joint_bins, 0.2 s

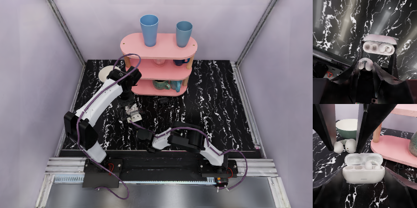R joints 75 129 64 77 54 -13, 268 157 139, 93 34 13, 34 -94 5, 68. L joints -30 95 94 -83 -17 -53, 265 180 199, 22 20 -95, 41 -91 -10, 25. Camera -167 14 973, 50 1 -87, 1 -100 -1

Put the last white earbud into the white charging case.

128 128 128 128 128 128 82 128 127 125 130 128 127 45
